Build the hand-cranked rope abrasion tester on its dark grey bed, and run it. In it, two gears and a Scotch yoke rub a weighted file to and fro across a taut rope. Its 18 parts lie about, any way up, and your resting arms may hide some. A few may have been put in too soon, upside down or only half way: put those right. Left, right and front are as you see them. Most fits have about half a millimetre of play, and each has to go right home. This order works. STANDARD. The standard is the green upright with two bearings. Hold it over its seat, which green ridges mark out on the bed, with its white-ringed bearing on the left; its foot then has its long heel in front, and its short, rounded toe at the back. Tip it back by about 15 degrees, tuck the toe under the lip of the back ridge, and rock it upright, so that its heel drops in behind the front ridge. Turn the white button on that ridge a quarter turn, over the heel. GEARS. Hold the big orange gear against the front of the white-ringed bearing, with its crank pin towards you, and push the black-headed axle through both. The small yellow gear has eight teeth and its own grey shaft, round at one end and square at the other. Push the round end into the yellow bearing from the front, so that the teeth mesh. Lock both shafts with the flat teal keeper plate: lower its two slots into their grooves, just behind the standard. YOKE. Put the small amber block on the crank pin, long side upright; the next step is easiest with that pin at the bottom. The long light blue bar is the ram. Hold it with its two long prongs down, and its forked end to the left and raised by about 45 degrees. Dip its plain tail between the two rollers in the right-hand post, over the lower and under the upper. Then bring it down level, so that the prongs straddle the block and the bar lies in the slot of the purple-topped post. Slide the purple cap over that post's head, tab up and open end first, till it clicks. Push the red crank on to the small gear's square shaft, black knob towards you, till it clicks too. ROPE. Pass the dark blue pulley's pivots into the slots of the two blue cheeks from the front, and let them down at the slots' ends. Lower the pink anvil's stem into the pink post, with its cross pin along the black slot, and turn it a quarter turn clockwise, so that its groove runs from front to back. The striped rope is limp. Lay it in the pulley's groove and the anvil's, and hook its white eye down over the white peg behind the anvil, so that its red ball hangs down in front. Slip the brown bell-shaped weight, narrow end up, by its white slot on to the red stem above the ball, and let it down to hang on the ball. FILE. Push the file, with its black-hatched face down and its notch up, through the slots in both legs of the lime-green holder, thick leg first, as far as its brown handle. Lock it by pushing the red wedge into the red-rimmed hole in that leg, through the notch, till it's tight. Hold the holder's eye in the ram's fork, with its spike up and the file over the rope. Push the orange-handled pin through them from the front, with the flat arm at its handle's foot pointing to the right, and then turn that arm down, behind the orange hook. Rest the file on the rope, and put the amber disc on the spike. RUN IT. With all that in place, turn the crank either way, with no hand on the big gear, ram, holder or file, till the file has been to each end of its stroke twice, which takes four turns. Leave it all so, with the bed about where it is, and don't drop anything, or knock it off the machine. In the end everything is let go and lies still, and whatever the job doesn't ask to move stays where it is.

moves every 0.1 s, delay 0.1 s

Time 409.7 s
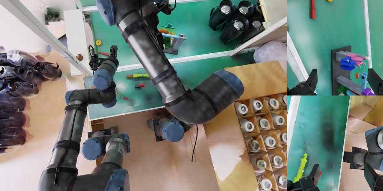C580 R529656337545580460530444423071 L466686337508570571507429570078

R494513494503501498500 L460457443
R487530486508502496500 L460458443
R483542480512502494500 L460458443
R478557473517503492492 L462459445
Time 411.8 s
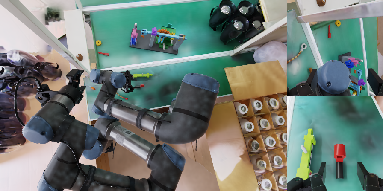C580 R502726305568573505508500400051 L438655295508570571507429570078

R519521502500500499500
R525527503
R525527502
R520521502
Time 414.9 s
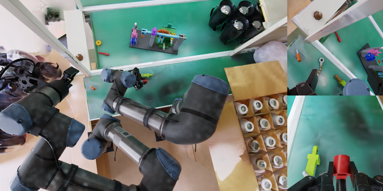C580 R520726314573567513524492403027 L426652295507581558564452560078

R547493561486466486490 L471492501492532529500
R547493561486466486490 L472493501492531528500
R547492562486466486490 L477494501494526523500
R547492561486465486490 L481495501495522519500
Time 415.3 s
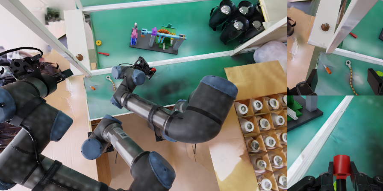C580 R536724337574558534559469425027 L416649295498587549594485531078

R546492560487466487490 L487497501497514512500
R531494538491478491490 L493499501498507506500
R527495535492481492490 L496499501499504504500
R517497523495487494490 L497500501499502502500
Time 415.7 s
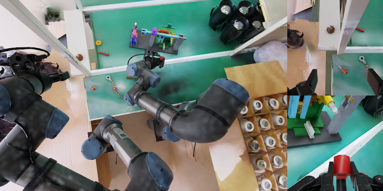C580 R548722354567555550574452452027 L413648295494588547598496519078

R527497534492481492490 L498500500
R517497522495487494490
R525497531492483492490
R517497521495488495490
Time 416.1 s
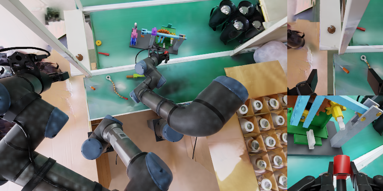C580 R555721363561554558577444470027 L412648295494588546598497518078

R523499526494486494490
R520500525495486495490
R519503523496489495490
R512505515498495498490
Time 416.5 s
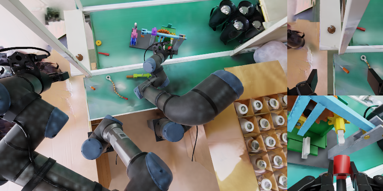C580 R564720374554553565576436490027 L412648295494588546598497518078

R505504506
R503502503
hold
hold
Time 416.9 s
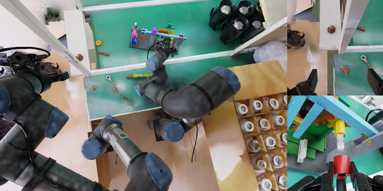C580 R565721375554554565576436490027 L412648295494588546598497518078

hold
R500500501
R500500502
R500500503
R501501503
R500501503
R500500503
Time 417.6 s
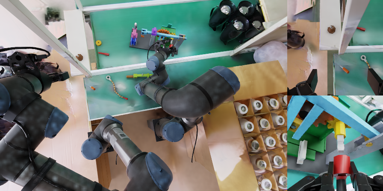C580 R565722376554554565576436490027 L412648295494588546598497518078

R500500502
R501500502
R500500503
R500500503499500499490
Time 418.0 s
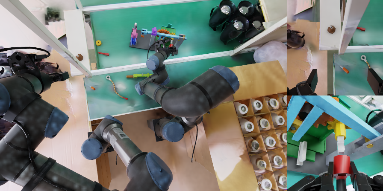C580 R565722377554554565576436490027 L412648295494588546598497518078

R500500503
R501501502
R501500503
R501500503
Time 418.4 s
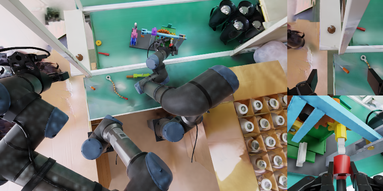C580 R565722378554554565575435491027 L412648295494588546598497518078

R500500503
R500500503
R500500503
R501500503
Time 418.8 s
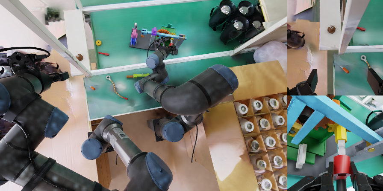C580 R565722379554554565575435491027 L412648295494588546598497518078

R500500503
R500500503
R500500503
R501500502
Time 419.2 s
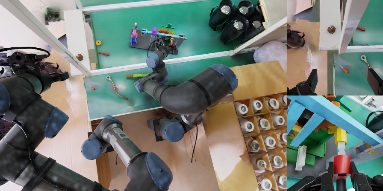C580 R565722380554554565575435491027 L412648295494588546598497518078

R500500502
R500500502
R500500502
R501500502
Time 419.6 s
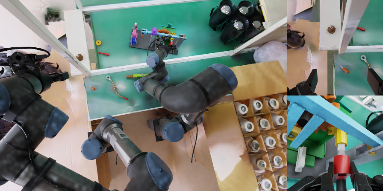C580 R565722381554554565575435491027 L412648295494588546598497518078

R500500502
hold
hold
hold
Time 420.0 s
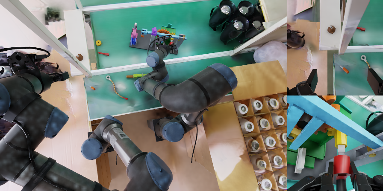C580 R565722381554554565575435491026 L412648295494588546598497518078

hold
R500500501
R500500502
R501500503
R501500503
R501500503
R500500503
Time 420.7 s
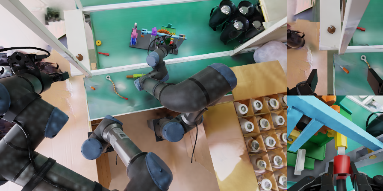C580 R566722382554554565575435491026 L412648295494588546598497518078

R500500502
R500500502
R501500502
R501500503
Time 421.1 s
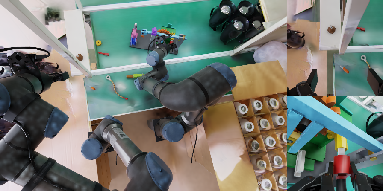C580 R566722383554554565575435491026 L412648295494588546598497518078

R501500503
R500500503
R500500503
R500500503
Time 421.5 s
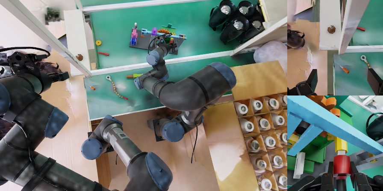C580 R566722384554554565575435491026 L412648295494588546598497518078

R501500503
R501500503
hold
R500500502
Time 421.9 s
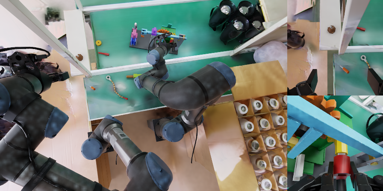C580 R566722385554554565575435491026 L412648295494588546598497518078

R500500502
R500500503
R501500503
R501500503
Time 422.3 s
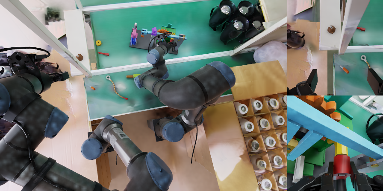C580 R566722386554554565575435491026 L412648295494588546598497518078

hold
hold
R500500502
hold
hold
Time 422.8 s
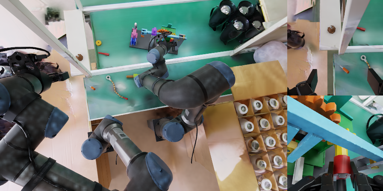C580 R566722387554554565575435491026 L412648295494588546598497518078

hold
hold
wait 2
R500500500500500500518
R500500500500500500518
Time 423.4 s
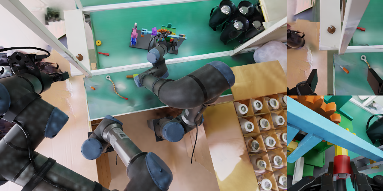C580 R566722387554554565575435491026 L412648295494588546598497518078

R500500500500500500518
R500500500500500500513
hold
hold
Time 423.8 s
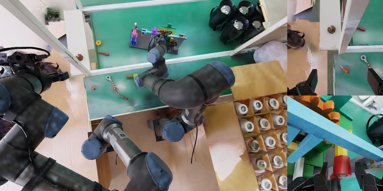C580 R566722387554554565575435491044 L412648295494588546598497518078

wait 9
R496496495 L508502500
R492492491 L516505500
R480485479500499501500 L536511498
R472480472 L549515497
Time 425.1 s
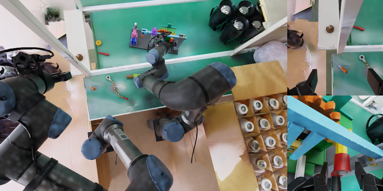C580 R564720385554554565575435491044 L416649295494588546598497518078

R457487466497495504500 L554516496
R449496466494492506500 L548514497
R438507464491488510500 L534510498
R434509462491487510500 L523507499
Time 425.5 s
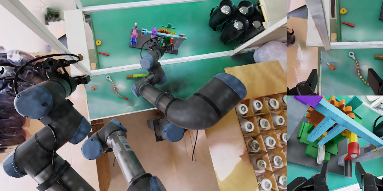C580 R546717371544562565580440502044 L435655294494588546598497518078

R431510461490487511500 L510503499
R431510461490487510500 L504501499
R431510461490487511500
R431511461491487511500
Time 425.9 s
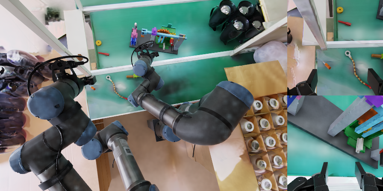C580 R521721357525574562585453523044 L437656294494588546598497518078

R431510460491487511505
R431510460491487511505
R432510460490487510506
R432510461490487511500
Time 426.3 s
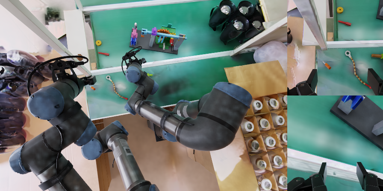C580 R496725342504583555585468542049 L437656294494588546598497518078

R431509461490487511500
R430510461491487511500
R433510462491487510500
R437509464491488510500
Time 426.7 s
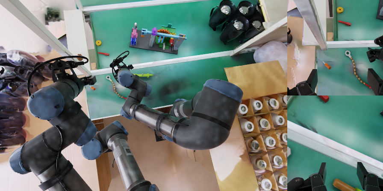C580 R472729328485589543580485558050 L437656294494588546598497518078

R449507470492490508500
R457506475494492506500
R472504484497494504500
R480503489498496503500
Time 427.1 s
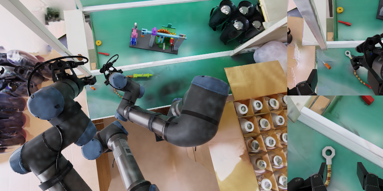C580 R457731319474590534574496567050 L437656294494588546598497518078

R491501495
R496500497
hold
hold
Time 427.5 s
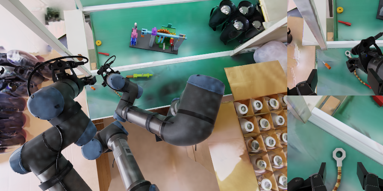C580 R453732317471590532573499569050 L437656294494588546598497518078

hold
R497506502
R495512504
R491525509500500501500
R489533513499500502500
R489533512
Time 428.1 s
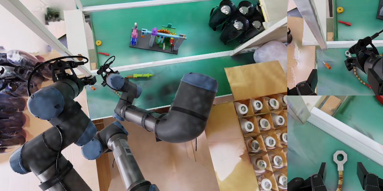C580 R451739320470590532573500569050 L437656294494588546598497518078

R491526510
R495516506
R497512505
R498505502
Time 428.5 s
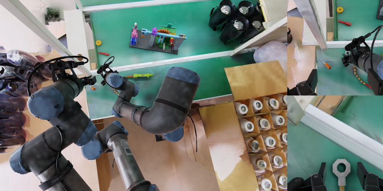C580 R448747322470590531573501569050 L437656294494588546598497518078

R499502501
R500500500500499500460
R500500500500499500460
R500500500500500500460
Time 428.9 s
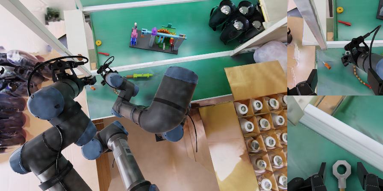C580 R448747322469590531572501569034 L437656294494588546598497518078

R500500500500500500465
R500500500500500500471
R500500500500500500471
R500500500500500500471
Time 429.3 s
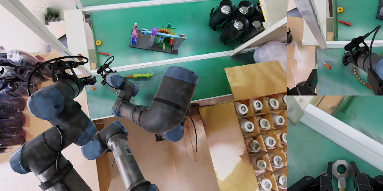C580 R448747323469590531572501569029 L437656294494588546598497518078

hold
hold
hold
hold
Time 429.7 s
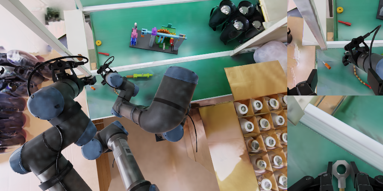C580 R448747323469590531572501569029 L437656294494588546598497518078

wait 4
R500498500 L493500499
R500496500 L485500498
R501490500 L466500494
R501484499 L453499491
R502476497 L448498490
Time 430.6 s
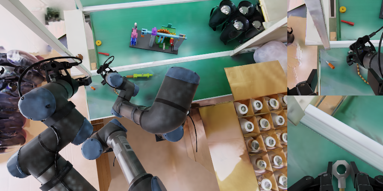C580 R448744322470590531572500569029 L427656292494589546598497518078

R503471496 L454498492
R505463493 L468499495
R507459491 L477500497
R510453488 L491500499
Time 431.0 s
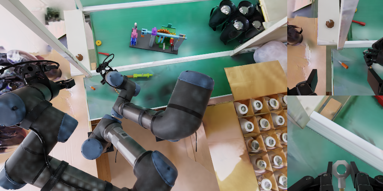C580 R450732320470590531572500569029 L414656289494588546598497518078

R513452486 L495499499
R516451482
R517452480
R519453479
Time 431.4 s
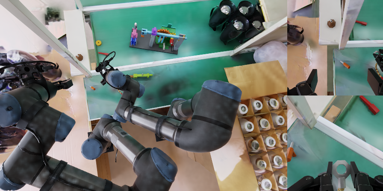C580 R455715314470590531572500569029 L413656289494588546598497518078

R519454479
R519456481500502500490
R519459483500504500490
R519465492500510499490
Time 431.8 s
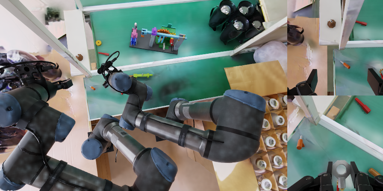C580 R463699308471590532574500568029 L413656289494588546598497518078

R519469498500514499490
R518476513500520499490
R519481522501522499490
R520489539501525499490
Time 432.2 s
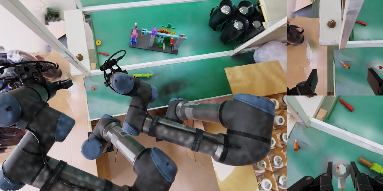C580 R469690310479590537587499550029 L413656289494588546598497518078

R521494548502525499490
R522499562502525500490
R523501567504525501490
R525503574504524502490
